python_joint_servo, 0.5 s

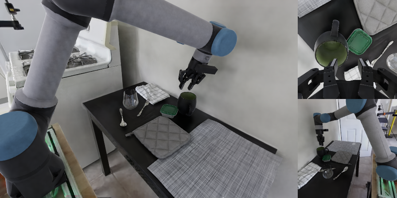R joints -200 -58 77 -98 -77 95, 675 -48 174, -9 27 -96, -89 41 19, 42. Camera 98 -436 509, 55 65 -53, 77 -64 2
arm.servo_j([-3.496, -1.020, 1.340, -1.710, -1.346, 1.653])
arm.gripper.move(0.042)

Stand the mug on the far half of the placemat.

arm.servo_j([-3.495, -1.002, 1.323, -1.700, -1.340, 1.670])
